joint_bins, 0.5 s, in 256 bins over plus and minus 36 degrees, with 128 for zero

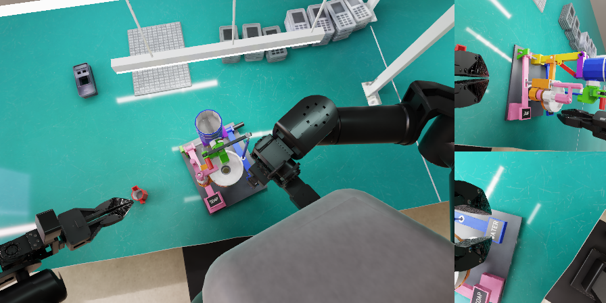R joints -68 -38 89 -116 30 -42 85, 278 -70 112, 1 0 -100, -50 87 -1, 32. L joints 31 23 36 -121 2 11 -89, 275 300 152, 31 -77 -56, -93 -38 0, 0. Camera 168 51 861, 27 -6 -96, -21 -98 0

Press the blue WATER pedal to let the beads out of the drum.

127 133 130 124 137 127 130 88 128 128 128 128 128 128 128 0
